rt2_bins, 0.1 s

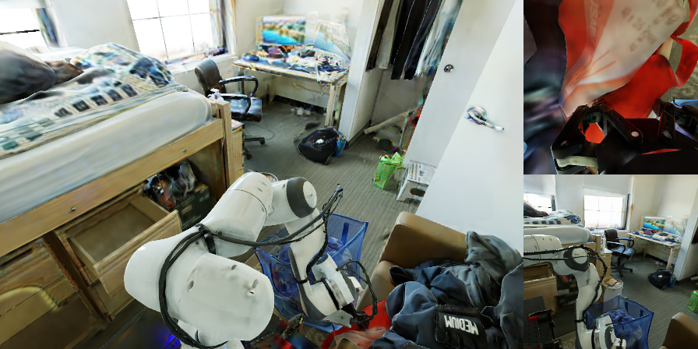R 448 -245 456, -1 -54 -84, -1 84 -54, 75. Camera -141 -230 1526, 66 47 -59, 58 -81 0

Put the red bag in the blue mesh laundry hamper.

0 128 134 141 128 128 128 153
